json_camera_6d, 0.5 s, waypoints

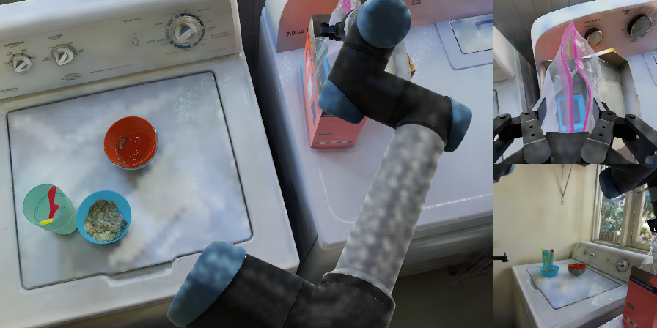R 200 -253 1138, -1 -15 99, 100 3 1, 56. Camera 1274, 0 -35 -94
{"arm": {"position": [0.200, -0.253, 1.138], "rotation": [0.029, -0.988, -0.151, 1.000, 0.027, 0.015], "gripper": 0.056}}

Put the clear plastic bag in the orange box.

{"arm": {"position": [0.200, -0.229, 1.200], "rotation": [0.032, -0.989, -0.147, 0.999, 0.029, 0.019], "gripper": 0.018}}
